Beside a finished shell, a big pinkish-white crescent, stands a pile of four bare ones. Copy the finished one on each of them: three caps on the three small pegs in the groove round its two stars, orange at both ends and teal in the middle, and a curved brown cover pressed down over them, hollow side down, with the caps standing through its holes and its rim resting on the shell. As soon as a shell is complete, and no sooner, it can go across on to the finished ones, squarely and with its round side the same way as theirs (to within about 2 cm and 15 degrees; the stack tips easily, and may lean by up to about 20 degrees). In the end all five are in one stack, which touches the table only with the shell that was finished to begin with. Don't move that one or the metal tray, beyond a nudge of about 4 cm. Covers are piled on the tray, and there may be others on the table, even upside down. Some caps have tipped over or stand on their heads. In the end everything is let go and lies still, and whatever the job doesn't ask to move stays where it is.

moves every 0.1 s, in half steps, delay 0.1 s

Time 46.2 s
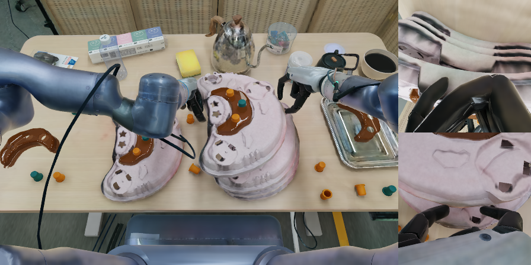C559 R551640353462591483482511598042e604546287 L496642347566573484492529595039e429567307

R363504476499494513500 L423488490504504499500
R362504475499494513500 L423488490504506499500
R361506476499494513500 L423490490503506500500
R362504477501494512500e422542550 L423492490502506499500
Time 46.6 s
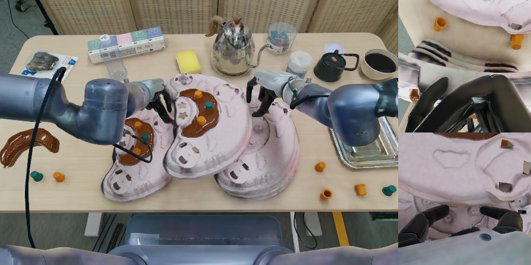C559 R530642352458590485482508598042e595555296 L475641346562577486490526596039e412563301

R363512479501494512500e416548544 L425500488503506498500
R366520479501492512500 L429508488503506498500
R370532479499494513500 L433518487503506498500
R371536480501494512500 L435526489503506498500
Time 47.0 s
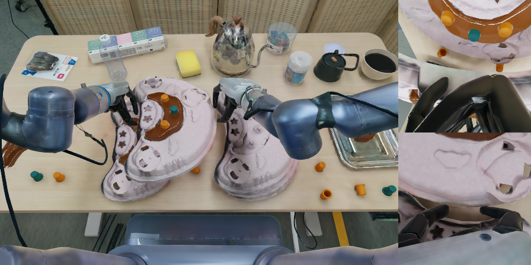C559 R508646350455588486481505598042e579565304 L453643345559580487489523597039e398559290

R377542478501494512500 L439536488503506498500
R384544481501496512500 L445540489503506498500
R404544481500496510500 L466538488502508496500e482508466
R420540482500494507500 L483536490501508494500e492510479
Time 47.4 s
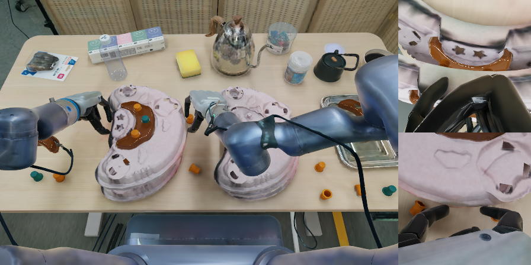C559 R489656349451586488481503598042e563577304 L435651344556582489488520597039e390560278

R447528485500494507500 L507526492499508496500
R462518486498494507500 L522520493498504494500
R476508488498494504500e484498502 L536510496498506491500
R477500485499494506500e486494505 L535502494498506491500
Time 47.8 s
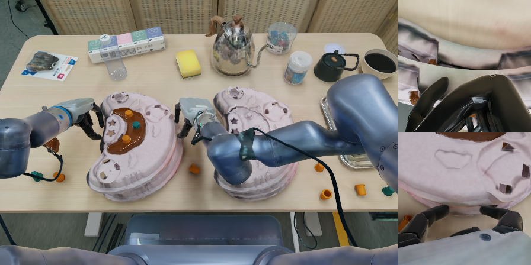C559 R483662349450586489481502598042e557582302 L429657343555583489489520597039e389561275

R478496487499494506500 L537500493498506491500
R477494489498496504500 L540498493498506491500
R478494491498496504500 L538498494498506491500
R478492491499494506500 L538498494498506491500
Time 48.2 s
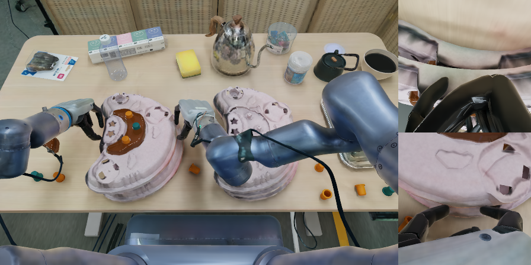C559 R483662348450586488481502598042e555581302 L429657343555583489489520597039e389562275

R478492491499494506500 L538498494498506491500
R477494489499496506500 L538498494498506491500
R478496487498496504500 L538498494498506491500
R478494487498496504500 L538498494498506491500
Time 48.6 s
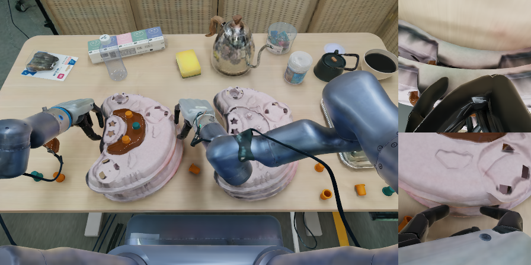C559 R483662348450586489481502598042e555581302 L429657343555583489489520597039e389562275

R477494489499494506500 L538498494498506491500
R477494489499494506500 L538498494498506491500
R476494488499494506500 L538498494498506491500
R478496487498494504500 L538498494498506491500
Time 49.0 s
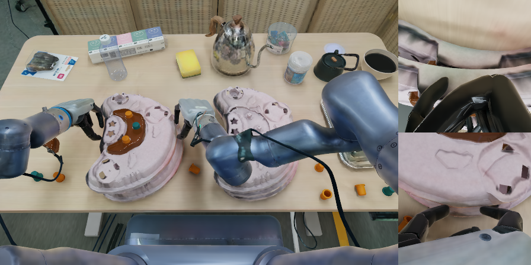C559 R483662349450586489481502598042e555582302 L429657343555583489489520597039e388563275

R481498491510496503500 L542504496510506490500
R485502493521496505500 L544512500522506489500
R482512489514494505500 L542516496516506491500
R478518484502494503500 L539514496506506491500
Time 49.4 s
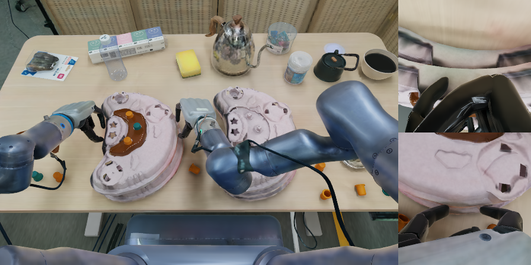C559 R484663350450587497482493598042e554584300 L430659343555583496490512599039e388569270

R477516485498494504500e482502499 L536512498501506492500
R478518484496494505500e480498500 L538514497498506491500
R479512485497494502500 L539510496498506491500
R481510484497494502500 L542506496498506491500
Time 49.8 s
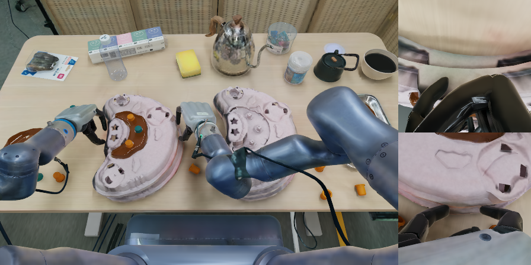C559 R484666350450587498482492598042e552586299 L430662344555583497490510599039e389573267

R484506485498494504500 L545502497500506490500
R487504485498494504500 L545502497500506490500
R484502485498494504500 L544500495498506491500
R484504485497496502500e492496503 L545500494498506491500
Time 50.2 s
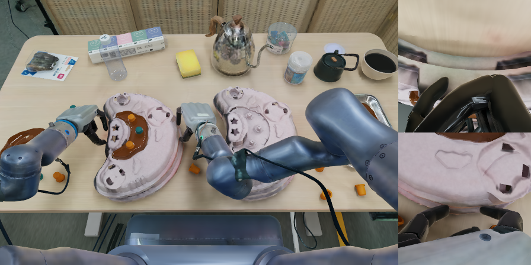C559 R484667350450587498481491598042e552586299 L430663344555584498490509599039e389575267

R489504488e491494504 L534500495497504492500
R495504494497498500500 L525500497498502494500
R499504496 L518500497499502496500
R504504499499500498500 L509502498499500498500
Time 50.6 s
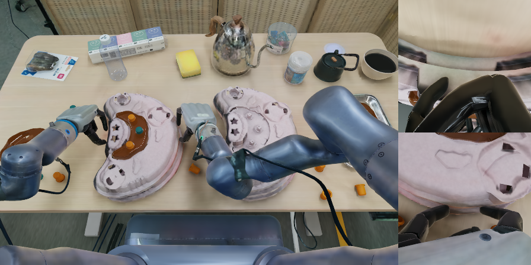C559 R484667350450587498481492598042e551585300 L430663344555584498489510599039e389574268

R512504499 L500502497
R518504501 L493500498
R515502504 L494500499
R508500504 L496500501
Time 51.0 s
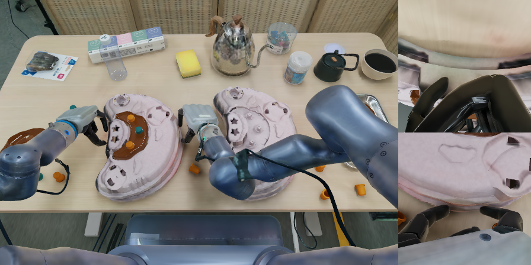C559 R486668349451587497481492598042e552585300 L430664344556583497490511599039e389574267

hold
hold
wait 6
R507480500 L488484497
R513458501 L474470495
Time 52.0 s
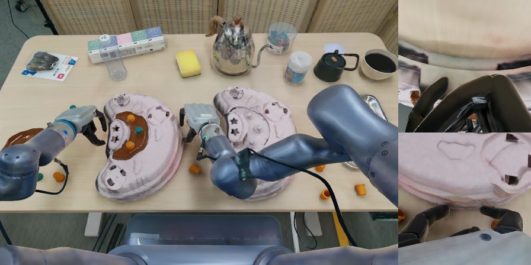C559 R487667349451587497481493598042e553583301 L429663344556583497490510599039e388573266

R543426501504502495500 L431466476502498503500
R569404496503502490500 L400470455504496505500
R599414487501504482500 L381488439504496509500
R619434480504504475500 L386504432507496510500
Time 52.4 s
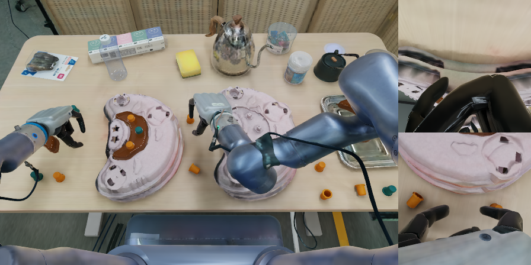C559 R497653348456590498481493598042e562574305 L414657338554584500488508599039e384567254

R630466467503504470500 L387512427507496510500
R633486465504504468500 L388512426505496511500e535532372
R633498462502504466500 L407520437504498512500e562564388
R633498462502502466500 L422528448502500513500
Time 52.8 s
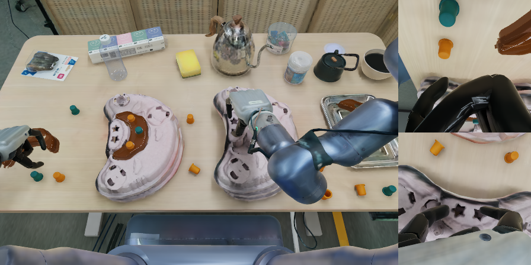C559 R523646341476597501482494598042e573565306 L392658324551586507483502599039e387570231

R634498463502502466500 L448536463500500510500e492488509
R634498463502502466500 L465532479499506513500e488490521
R633500462502502466500 L496512501502508506500
R635502461502502466500 L501502504
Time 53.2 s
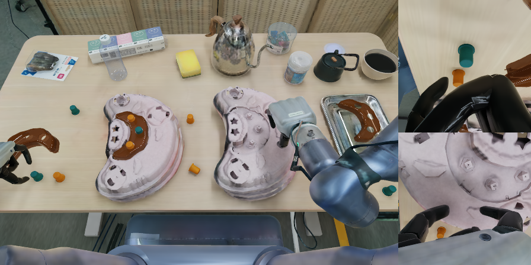C559 R550646333500600503482497598042e581563304 L384664318547588508482501598039e389572228

R627526464502502466500
R621550466502502469500
R578572475502502479500e523560463
R544582485501500487500e510564463
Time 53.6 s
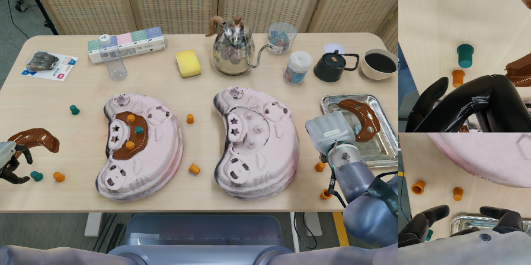C559 R575653327522597505483499599042e587567299 L384664318547588508483500599039e388572228

R511564492
R503542498
R498520501
R497508500
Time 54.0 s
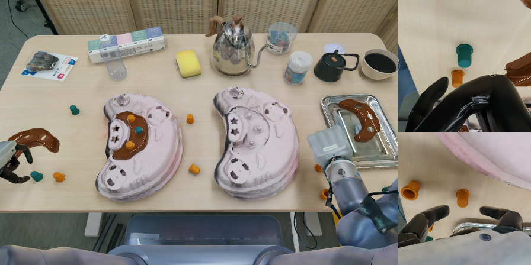C559 R579664325526597504483500598042e588576294 L384664319547588508483500599039e388572229

hold
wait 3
R511506502 L499510498
R523512501 L499522498
R523530498 L503536500
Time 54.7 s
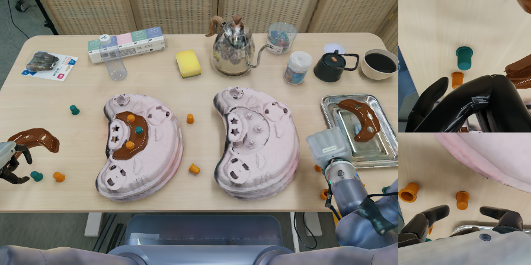C559 R579665325525597505482500598042e588577294 L383666318546588508483500599039e388572229

R517544500 L505542504
R505540496 L506532501
R500528497 L506520501
R499514498 L504510502
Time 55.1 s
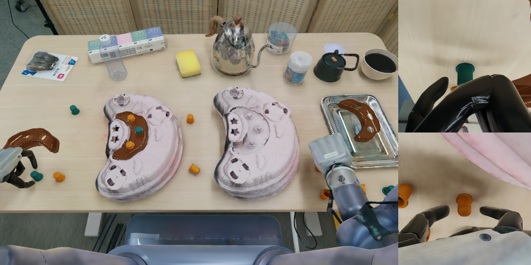C559 R582672325526596505483500598042e588581291 L383672318546588508483500599039e389576233

R499504498 L504504502
L504500502
hold
hold
R500500500500500500460 L503500500500498500460
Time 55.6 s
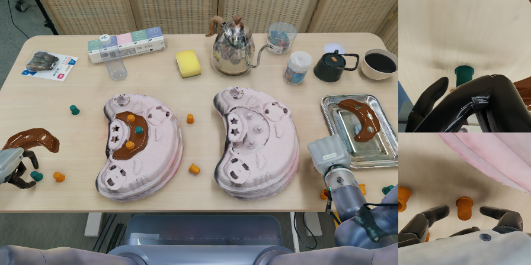C559 R582673325526596505482500598042e588582291 L383673318546588508484500599039e389577233

R500500500500500500460 L503500500500498500460
R500500500500500500488 L500500497500498497488
R500500500500500500488 L498500497499498498487
R500500500500500500488 L496500501500500503487
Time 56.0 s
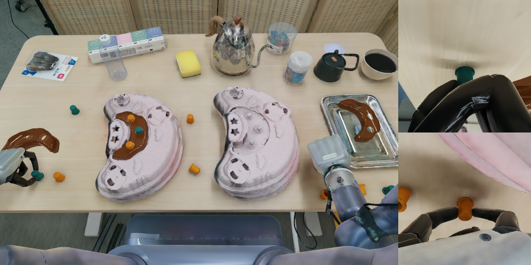C559 R582673325526596505482500598016e588582291 L384673318547588508483500599018e389577233

hold
hold
hold
hold
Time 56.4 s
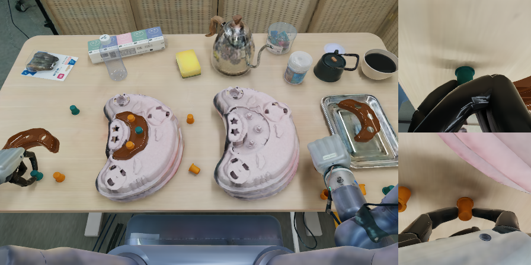C559 R582673325526596505482500598016e588581291 L384673319546588508483500599018e389577233

R500480500
R500460500
R491420512503502500490
R479390518503504500490
R450390537504510502490
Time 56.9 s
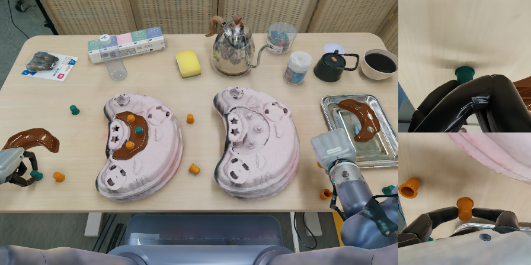C559 R581662325526597504483500599016e588575294 L384673319546588508483500598018e390577233

R427404546505514504490
R398432557506516508490
R390454566506518505490
R380464566506518505490
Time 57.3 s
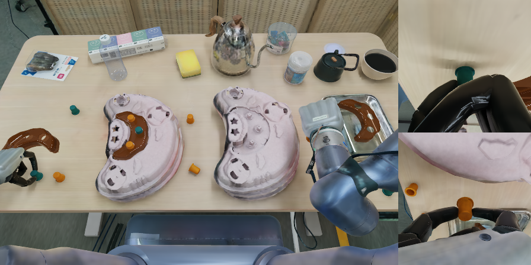C559 R566645335525597504494497600016e580567303 L384673319546588508483500598018e390577233

R380464566508520507490e408516523
R383472566508520507490e403516517
R386480564508520507490
R413516547504516505490
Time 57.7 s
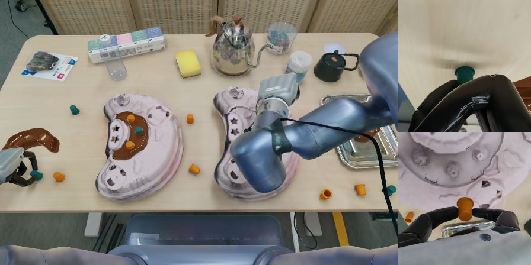C559 R543639349523597506508492599016e562570307 L384673319546588508483500598018e390577233

R440548529502510503490
R475550511
R491534502
R502516499
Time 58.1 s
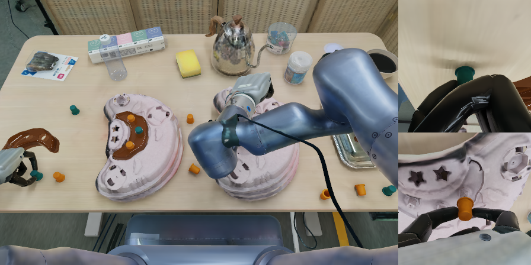C559 R533646354522597506514491599016e549575305 L384673319546588508483500598018e390577233

R502508499
hold
hold
hold
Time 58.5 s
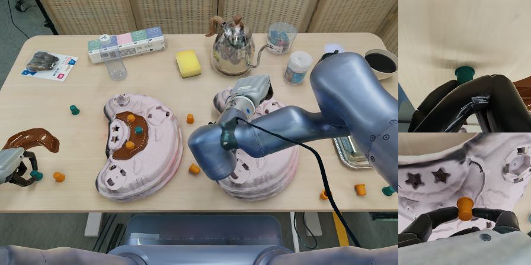C559 R533647354522597506514491599016e549576305 L384673319546588508483500598018e390577233

hold
R499504498
R499508498
R499508498
R498508501
R498506504
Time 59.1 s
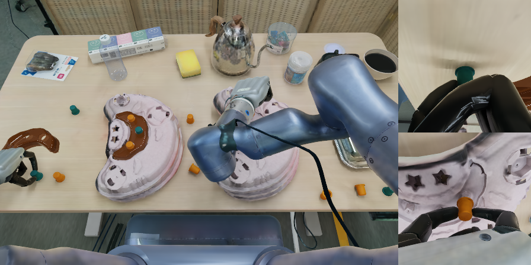C559 R533648354522597506514491599016e548576305 L384673319546588508483500598018e390577233

R497506502
R498504501e490492503
R498504501e488490504
hold
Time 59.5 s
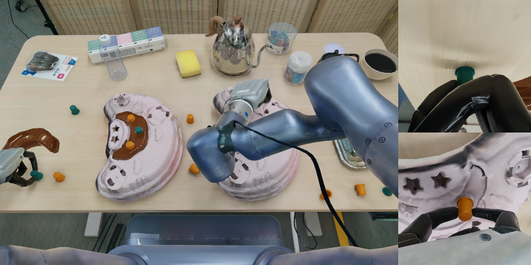C559 R532650354521598506515491598016e547576304 L384673319546588508483500598018e390577233

R500498503
hold
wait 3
R501500502500500500524 L502480499
R501500502500500500524 L502458499
